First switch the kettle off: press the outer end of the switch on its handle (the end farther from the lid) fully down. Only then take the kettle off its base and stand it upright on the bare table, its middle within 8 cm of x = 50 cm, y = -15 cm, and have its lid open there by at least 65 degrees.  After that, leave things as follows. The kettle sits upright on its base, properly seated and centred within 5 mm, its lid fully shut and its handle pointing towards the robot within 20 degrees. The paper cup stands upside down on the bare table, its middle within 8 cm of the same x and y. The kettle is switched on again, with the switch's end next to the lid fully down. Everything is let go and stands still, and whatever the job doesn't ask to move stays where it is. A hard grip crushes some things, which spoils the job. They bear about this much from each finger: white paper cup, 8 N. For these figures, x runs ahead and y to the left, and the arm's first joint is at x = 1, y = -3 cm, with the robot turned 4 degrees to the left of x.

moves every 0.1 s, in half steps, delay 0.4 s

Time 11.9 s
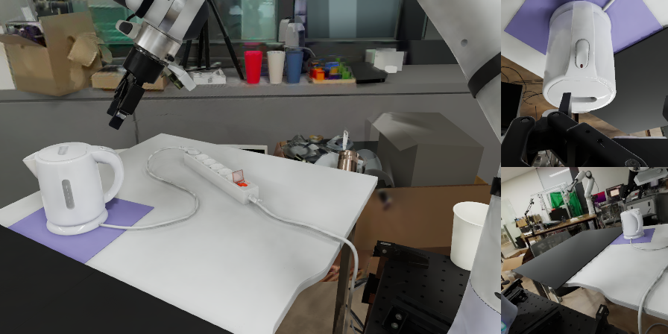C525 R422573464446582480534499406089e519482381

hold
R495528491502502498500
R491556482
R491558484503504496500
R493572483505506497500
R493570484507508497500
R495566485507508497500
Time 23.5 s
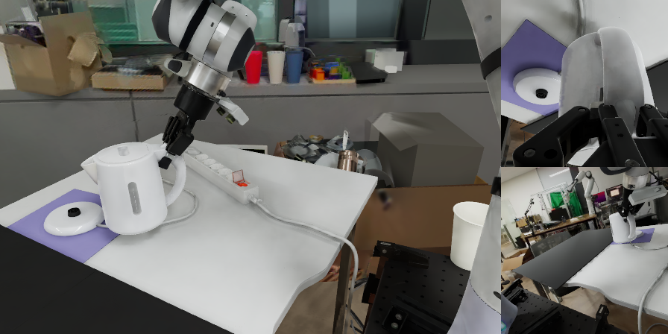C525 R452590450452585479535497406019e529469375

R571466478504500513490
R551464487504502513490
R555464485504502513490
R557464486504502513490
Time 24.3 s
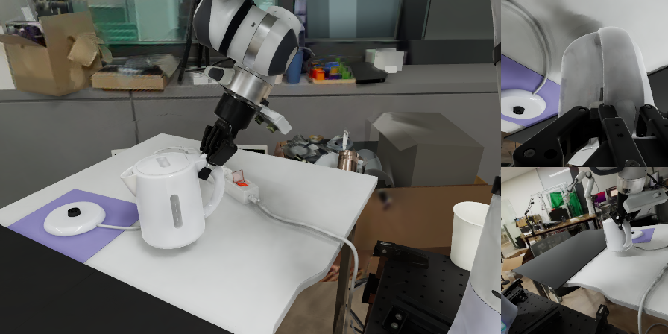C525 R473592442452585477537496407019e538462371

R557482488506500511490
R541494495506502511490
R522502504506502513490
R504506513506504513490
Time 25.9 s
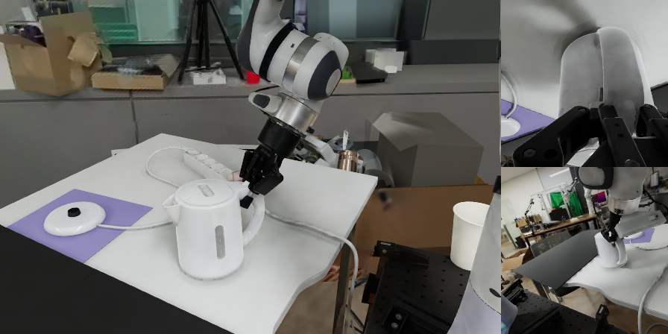C525 R493603431450583476539496408019e543459371

R484498536505504507490
R484498536505502505490
R486498532505502505490
R490498525
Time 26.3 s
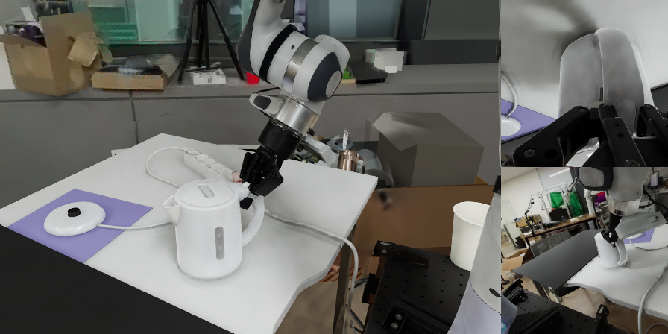C525 R493603431450583476539497408019e543459371

R493498515
R497498506
hold
R501498496
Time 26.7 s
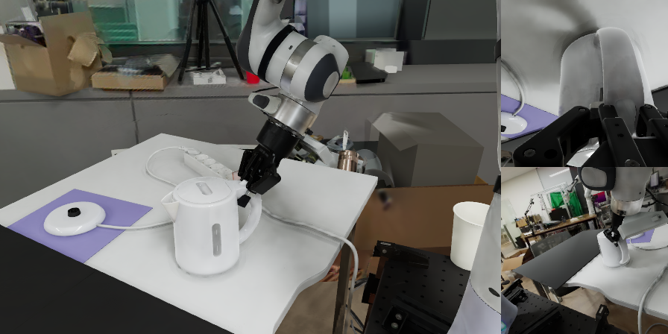C525 R492603434448583478537499407019e542460372

R501498496
R501498496
R501498496
R501498496
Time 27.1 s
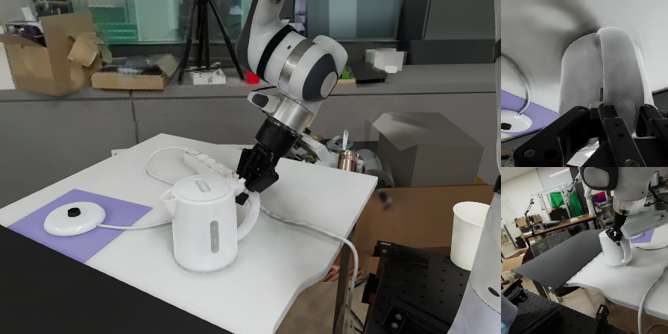C525 R491603436448582479537500407019e542461373

R501498496
R501498496
R501498496
R501498496500500500540
R501498496500500500540
R503496496500500500540
R503496496500500500540
R510454500499504496540
R516414501499510492540
R513404498501522484533
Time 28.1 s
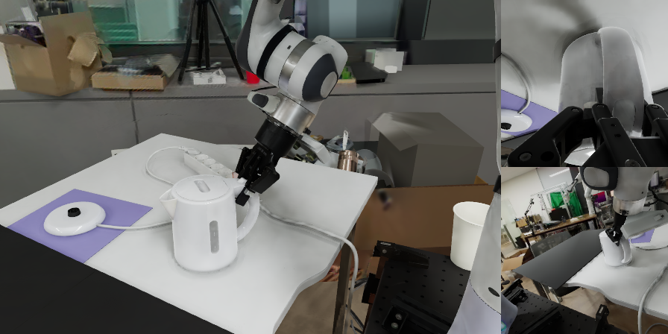C525 R491603436447582479537500407033e542460373

R506408489502532476523
R498430477503540470514
R493452470502542466505
R491468472502544466500
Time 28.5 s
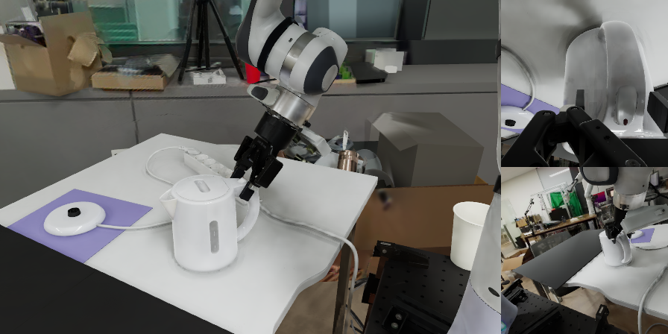C525 R491598438448583480535500406070e544458370

R490474478502546468500
R489478482499548469500
R487480483499550473500
R484482485496550477500
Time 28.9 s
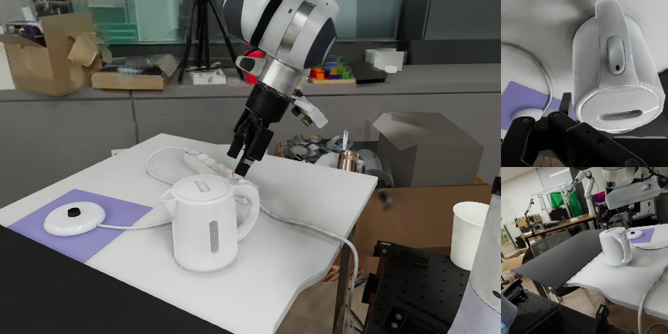C525 R489586437456589490517497402088e552452361

R480486486494552479500
R478490488491552482500
R473494489488552486500
R469496491488550490500
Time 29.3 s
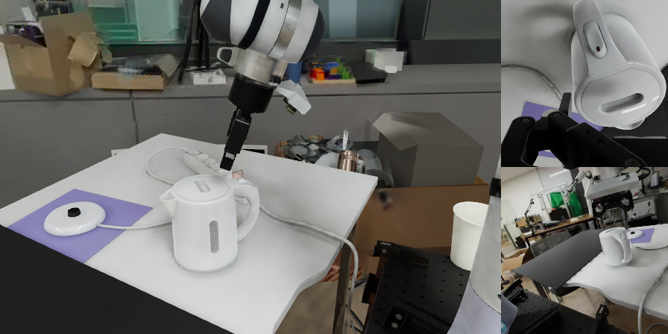C525 R485583434468595497494495400088e554451356

R467498492483550491500
R467504492481550493500
R467508494479548492500
R465514494479548494500
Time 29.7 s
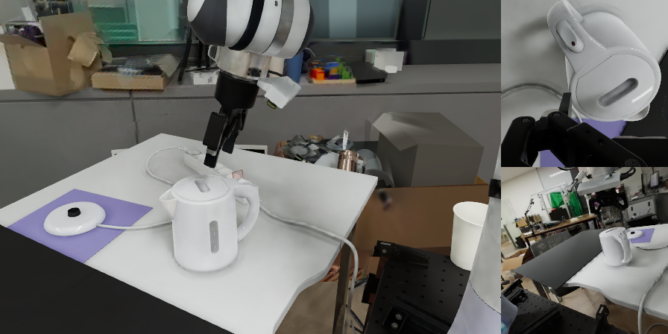C525 R482581431474597499468490406088e554450355

R459518493476550496500
R455522492476550498500
R455522492476550500500
R457522492476546500500
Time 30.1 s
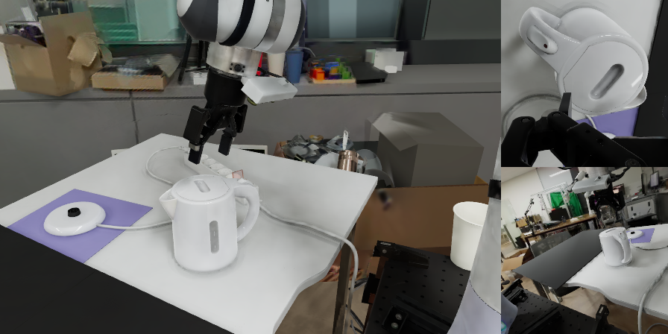C525 R478580429474597496446482418088e553450355

R460522495478542498500
R466520496482536499500
R474516499488524498500
R476516498488522498500
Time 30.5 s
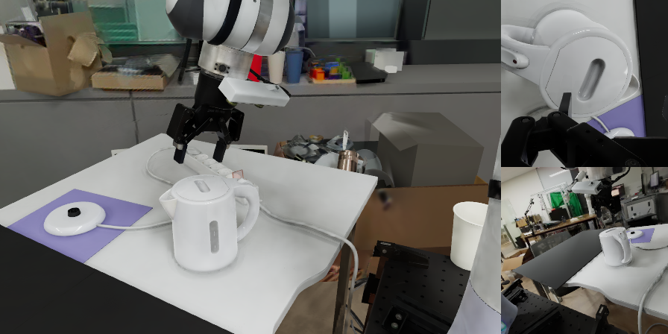C525 R472581427471595492429473436088e550451355

R476514498488524498500
R474516498486526498500
R474516498486526498500
R478516498489518496500
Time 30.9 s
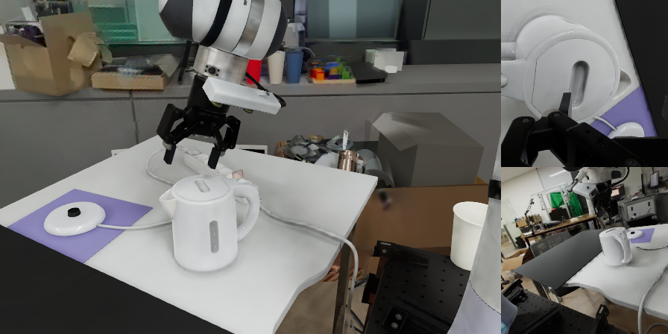C525 R469582425468594489420467450088e548452356

R484516501492512497500
R487514502495508495500
R489514502497506495500
R489512502497504495500
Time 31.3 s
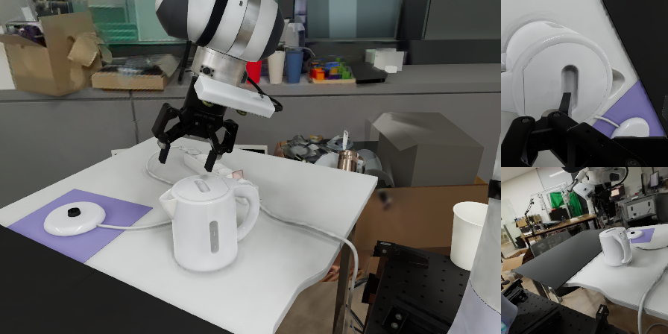C525 R467582425466593488416464461088e547453357

R489512502497504495500
R491512503
R495510503
R499506504
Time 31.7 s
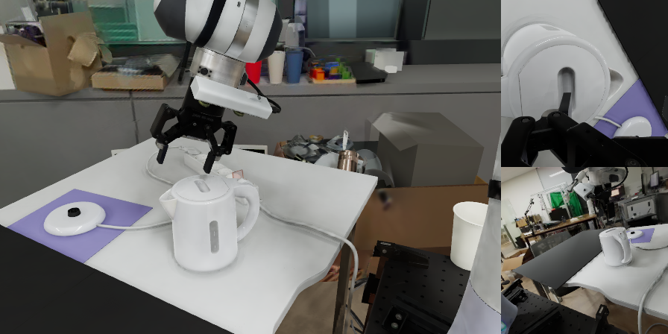C525 R466582424465593487414463464088e546453357

R501502504
R504498503
R504496501
R504496499
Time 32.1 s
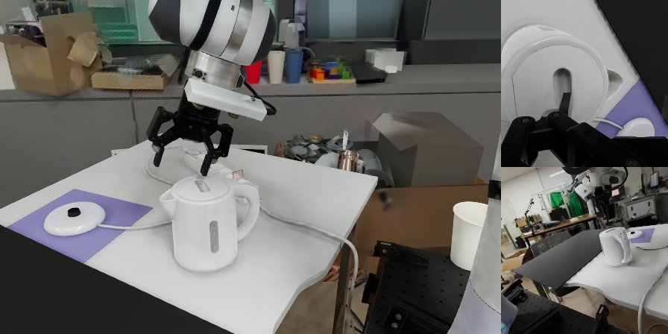C525 R464584424466593487413464466088e544454357

R502498498
R503498496
R503498496
R502498498
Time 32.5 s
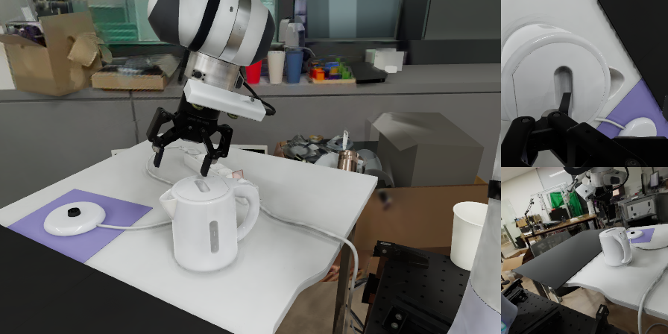C525 R464584425467593487413464466088e543454358

R504498499
R504498499
R502510498500498500500
R500520498500496500500
R498526498
R498532498500496502500
R496534499
R492532501499496506500
R492526501
R491524505501498506500
R489526504499500508500
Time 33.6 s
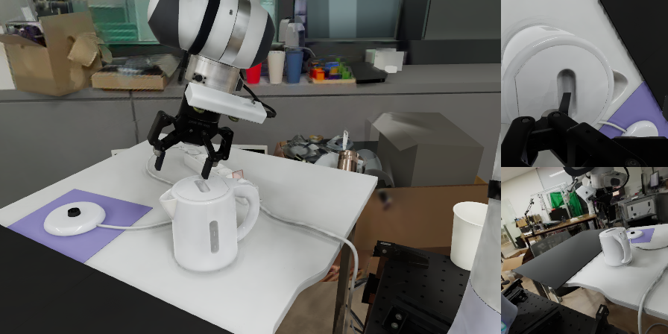C525 R465586425468594486413465465088e542455358

R491524507501500508500
R492520509
R492516511
R492512511
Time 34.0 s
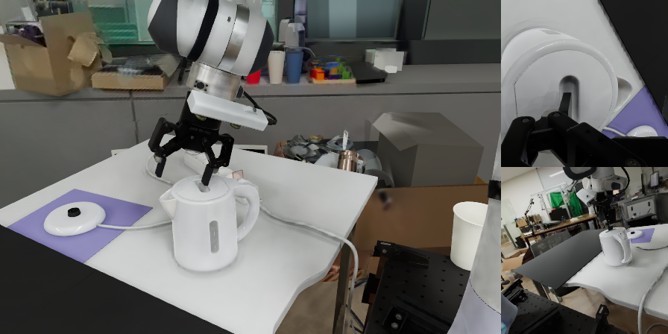C525 R465589424467593484414463464088e541455359

R492512511
R492512511
R494512511
R496512510
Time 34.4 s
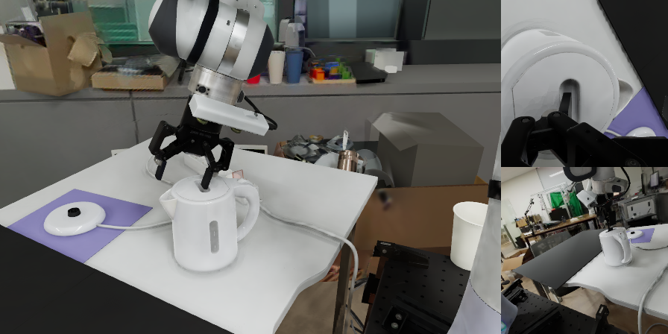C525 R465590423465592483415462464088e540456359

R501510508
R503508505
R506506503
R506504501
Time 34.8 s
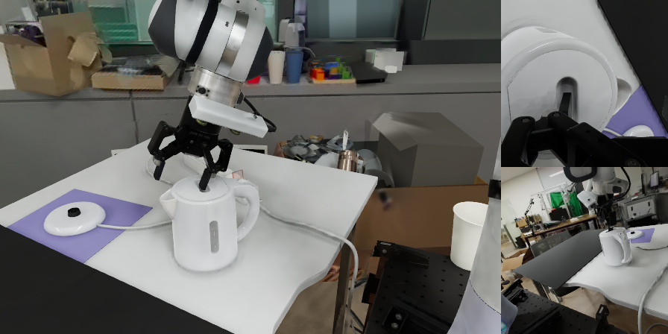C525 R464590424463592484416460464088e539456360

R504500501
hold
hold
hold
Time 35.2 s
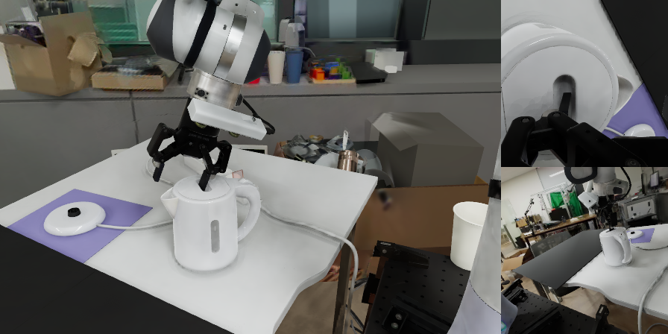C525 R463592425464592485416460464088e539457361

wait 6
R500492498494500513500
R498486498487500528500
R501476496481500541500
R507470495478498547500
R511462496477498549500
R510462492477498551500
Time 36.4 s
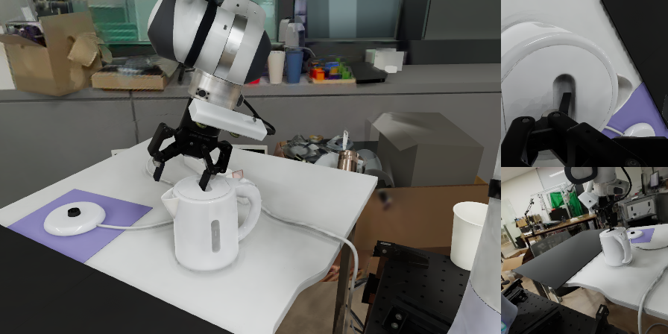C525 R463591425461591484417458465088e539457361

R510462490479496551500
R510462490479496551500
R512464490479498551500
R511464494477498551500
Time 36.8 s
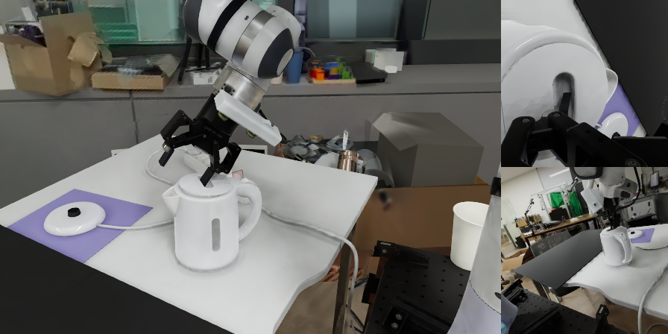C525 R464586427441577476428436471088e543457364

R520468499488498524500
R530470505498498498500
R518478501508498475500
R508480491515496460500
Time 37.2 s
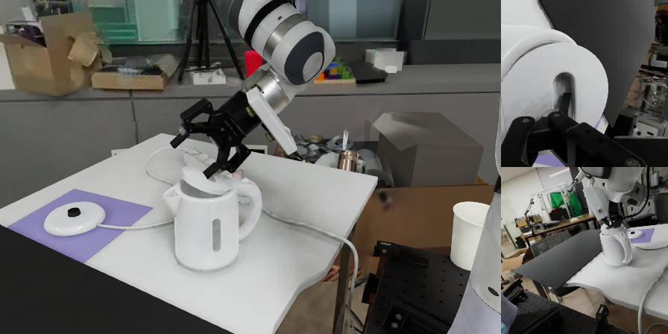C525 R467580427424556468448417478088e546457369

R494480487518498452500
R489480480519498450500
R486480475519500450500
R486484475518500452500
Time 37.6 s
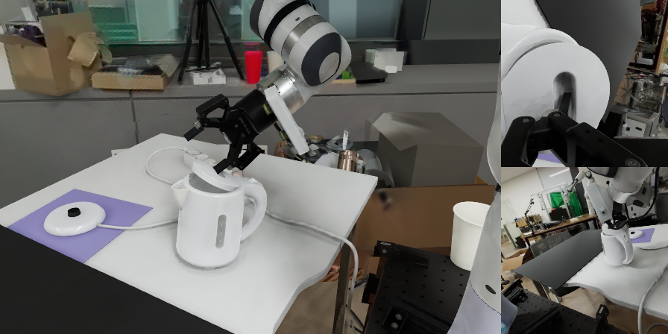C525 R472578430423555468449417479088e548457370

R486486475518502452500
R488488478518502452500
R488490478520502453500
R487490480520502453500
